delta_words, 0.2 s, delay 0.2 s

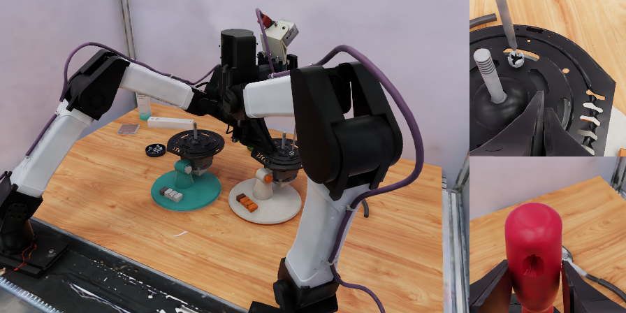R 142 273 735, 81 1 59, 59 -1 -81, 28. L 89 430 752, 77 13 -62, -63 2 -78, 0. Camera 585, 0 52 85, 100 -1 0

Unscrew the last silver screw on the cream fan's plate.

R left 1 down 3 away 2 tipnear 1 close 28 L right 0 tipaway 0
